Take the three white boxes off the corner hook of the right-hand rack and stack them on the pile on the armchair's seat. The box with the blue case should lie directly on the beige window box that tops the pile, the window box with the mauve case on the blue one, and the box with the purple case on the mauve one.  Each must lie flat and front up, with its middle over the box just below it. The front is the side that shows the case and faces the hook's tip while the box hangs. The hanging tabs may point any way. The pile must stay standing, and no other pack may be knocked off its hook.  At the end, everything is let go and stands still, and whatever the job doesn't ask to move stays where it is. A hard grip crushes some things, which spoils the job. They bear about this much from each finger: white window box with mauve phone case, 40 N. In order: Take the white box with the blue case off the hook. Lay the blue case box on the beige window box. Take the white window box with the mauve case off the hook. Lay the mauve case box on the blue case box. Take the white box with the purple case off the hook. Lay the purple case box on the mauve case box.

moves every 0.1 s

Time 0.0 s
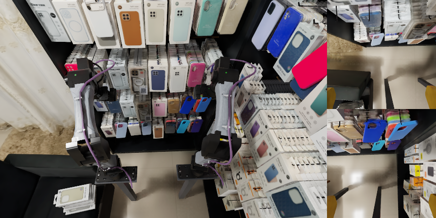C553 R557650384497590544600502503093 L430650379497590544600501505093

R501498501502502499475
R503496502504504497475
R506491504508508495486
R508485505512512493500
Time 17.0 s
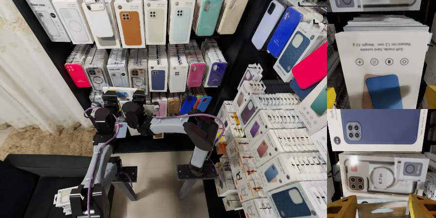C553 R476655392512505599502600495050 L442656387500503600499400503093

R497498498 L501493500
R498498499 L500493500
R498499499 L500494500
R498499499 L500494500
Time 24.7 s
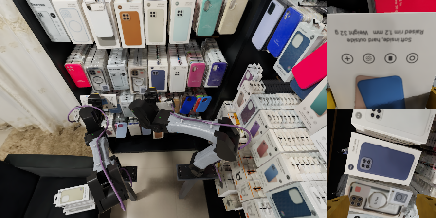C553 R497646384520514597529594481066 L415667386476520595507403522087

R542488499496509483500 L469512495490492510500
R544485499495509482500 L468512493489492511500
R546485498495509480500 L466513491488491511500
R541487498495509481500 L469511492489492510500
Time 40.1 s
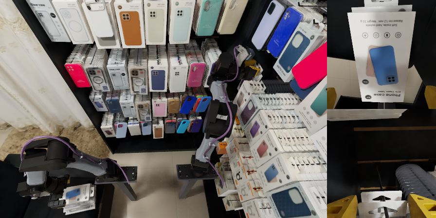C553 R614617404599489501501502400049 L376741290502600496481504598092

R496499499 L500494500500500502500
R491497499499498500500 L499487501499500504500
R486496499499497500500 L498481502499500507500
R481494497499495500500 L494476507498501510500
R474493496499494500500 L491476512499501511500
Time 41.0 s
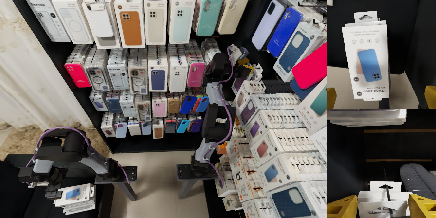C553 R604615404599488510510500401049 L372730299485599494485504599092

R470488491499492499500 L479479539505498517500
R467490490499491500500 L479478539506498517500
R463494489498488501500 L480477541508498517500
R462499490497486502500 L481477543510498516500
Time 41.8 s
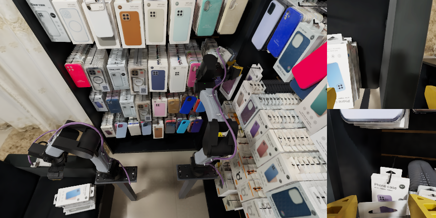C553 R588613401594492532532498405049 L367720320464593502487493599092

R475505488500487505500 L490479535511500512500
R472509487500485506500 L491478538512500512500
R476508488500488505500 L493482533511501511500
R473510486502487507500 L494479535513501511500
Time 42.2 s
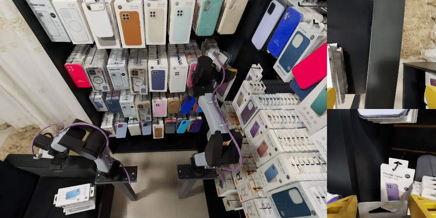C553 R580614398589497545545499410049 L367716329457590508490486598092

R471513485503487510500 L496477537514501512500
R475512488503489508500 L495479533512501510500
R474512485506490510500 L497476538514502511500
R473513484508491512500 L498474539516501511500
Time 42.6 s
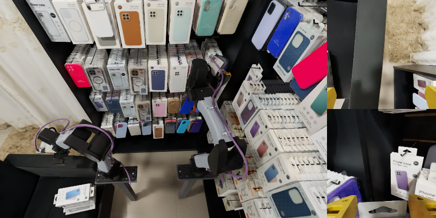C553 R571618396583503556556505417049 L368712337451586516493478597092

R476512486507493511500 L499477535514501509500
R476512485509494512500 L501474537516502509500
R476511484511494513500 L502473538517502509500
R480506484510495511500 L502476534515502508500
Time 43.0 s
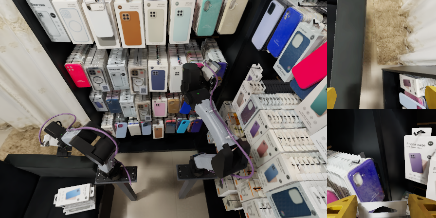C553 R561622395575509566564516425049 L371707346447581525497468595092

R481506482511496512500 L505474536517503508500
R480508481512496513500 L507472538518503508500
R483506484510497511500 L507475533516503507500
R482507483511497512500 L509472536518504507500
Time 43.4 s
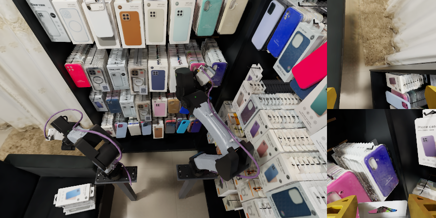C553 R553625393567512573568530433049 L375703355445576535501459591092

R482507482511498513500 L511470537519504507500
R485505483510498510500 L509474532517504506500
R485505482511499511500 L512470533519504505500
R485506482512499512500 L514468534520504505500
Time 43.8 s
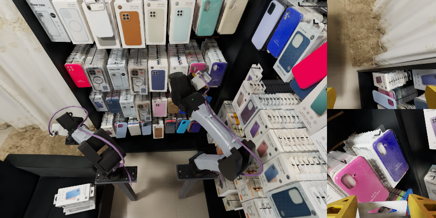C553 R545629391559516579568542440049 L380698362445570545506449586092

R487503483511499510500 L514472531518504504500
R486504483512499510500 L516469532520505504500
R485504484513499512500 L519468532521505503500
R489501485512500510500 L517471528519505503500
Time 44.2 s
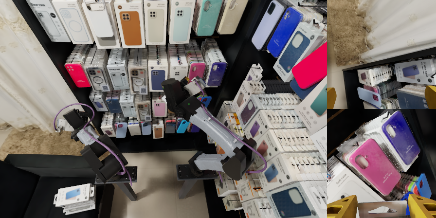C553 R536633388550517585568553450049 L386693370447563556510439578092

R486502488513501512500 L520468529520506502500
R483503489514501514500 L522466529521507501500
R485501490513501512500 L520470526519506501500
R481504496513502514500 L522467526520507501500
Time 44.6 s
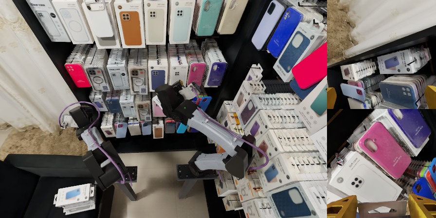C553 R529636387542517589564564457049 L393688376450556566513430570092

R476506501514502517500 L525467525521507500500
R477505502513503515500 L523469523519507500500
R474506503513502517500 L525466522520508499500
R472505504514502519500 L527465521521508498500
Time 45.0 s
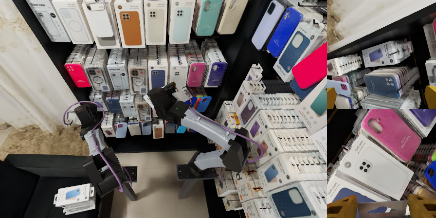C553 R519641388537518591556574463049 L401683380456549575515422560092

R475503503514502518500 L526467520520508498500
R472505504514502519500 L529466518520509497500
R470505505514501521500 L530465517521509496500
R472504505513501519500 L529467516520509497500
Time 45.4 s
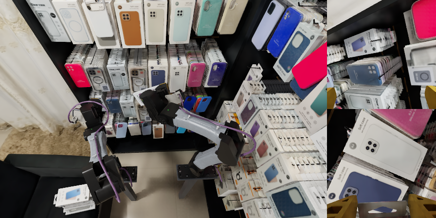C553 R509645391531517594544585470049 L409678384463541584516414549092

R470506505514501520500 L531465514520509496500
R467506506514500522500 L533463513521510495500
R470503505513500520500 L530465511519509495500
R469504505513500521500 L532464509520510494500
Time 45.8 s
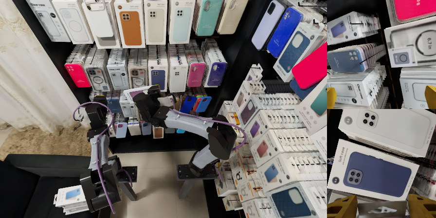C553 R498650393526514596532592478049 L419673387472532590514408537092

R467504505513499523500 L535463508521511492500
R472502503511499520500 L530467506519510494500
R472503502511498519500 L531465504519511493500
R475501501510498518500 L530465503519511492500
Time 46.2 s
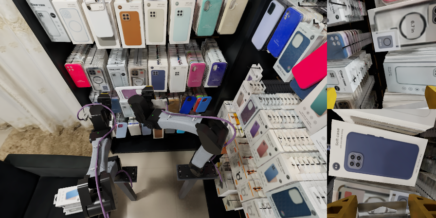C553 R489653396521511597518597485049 L427668388482524595510404526092

R476501500510498517500 L531466502518511492500
R479500497508498514500 L529467501517510493500
R483498495507498512500 L524469500515509494500
R486496493506499511500 L521472499514508495500
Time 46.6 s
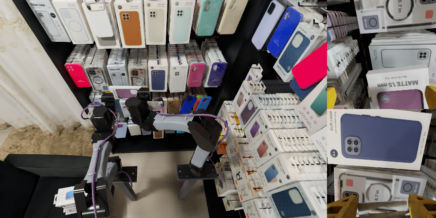C553 R482655396516508598509599490049 L435664388491516598505402517092

R489497494505499509500 L517474499513507495500
R491498494504500508500 L516476499513507496500
R494497495504500507500 L512477500512505497500
R494497494504500506500 L513477500511506497500
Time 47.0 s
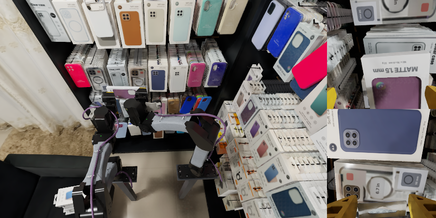C553 R479656396514507599506600492049 L438662387494513599501401513092

R494496493503500506500 L513476499511506497500
R493497492503499505500 L514475498512506497500
R493498492503500504500 L514475498512506498500
R495498493503500504500 L511478499511505498500
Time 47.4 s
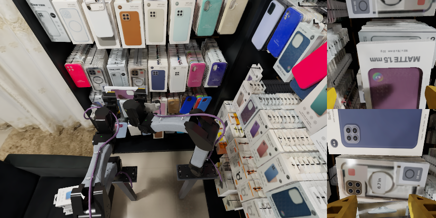C553 R477656394512507599504600493049 L440661387497510599499401510092

R497498495502501503500 L508480499510504499500
R500496495502501503500 L506481500509503499500
R500496496502501503500 L506481500509503500500
R500496496502501503500 L506481500509503500500
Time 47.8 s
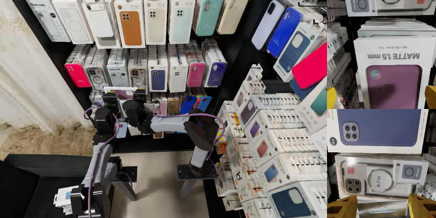C553 R477656394511507599503600493049 L440660387498510599499400510092

R501496496502502503500 L506481500509503500500
R501496496502502503500 L505482500508503500500
R502497497502502502500 L504486499506503500500
R503498498502502502500 L503490499504502500500
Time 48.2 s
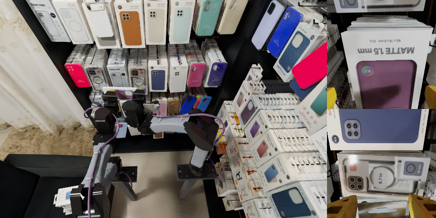C553 R476655393511506599501600494049 L442657387500504600499400504092

R504499499 L501494500
R504501499 L500498500
R502501500
hold
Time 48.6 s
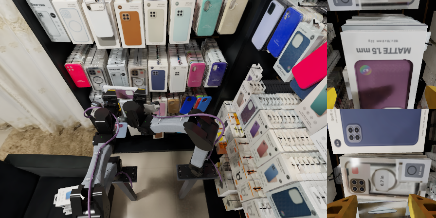C553 R477655393512505599499600495049 L442655387501502600499400502092

hold
hold
hold
hold
hold
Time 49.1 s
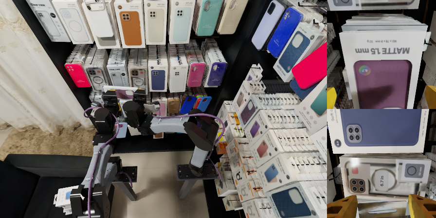C553 R477655393512505599500600495049 L442655387501502600499400502092

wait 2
R498500499 L499498500
R497500497 L499496500501500500500
R495500496499498499500 L500497500
R494500495 L501497500
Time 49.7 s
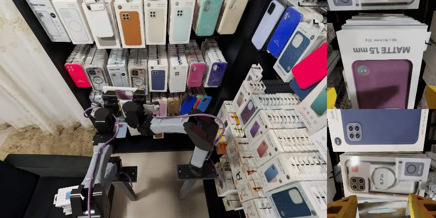C553 R476655392511505599500600495049 L442655387501502600499400502092

R496500496 L501498500
R498500498 L500498500
L500498500
L501498500
L501498500
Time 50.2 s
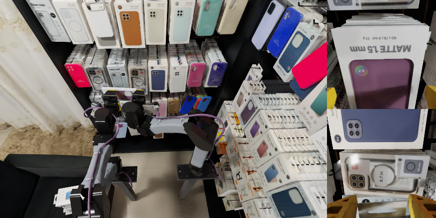C553 R476655392511505599501600495049 L442655387501502600499400502092

L500498500
L500498500
R499498500 L500498501
R499497500 L500498500
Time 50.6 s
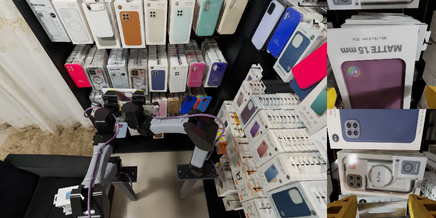C553 R476656392511506599503600494049 L442655387501502600499400502092

R499496500 L500498500
R499496500
R499495500
R499495500
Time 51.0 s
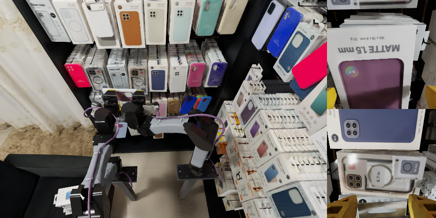C553 R476656392511506599503600494049 L442655387501501600499400501092

R499496500
R499497500
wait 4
L500502500499500500500
L500504500
L500504500
L500504500
L500503500
L500503500
L500503500
L500503500
L500503500
L500503500
L500502500
L500503500
L500503500
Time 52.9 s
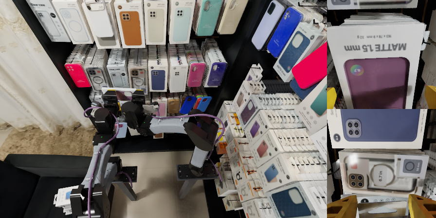C553 R475655392511506599502600494049 L442655387501501600499400501092

L500502500
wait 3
R497500497501499501500
R495500495501498501500
R493500494
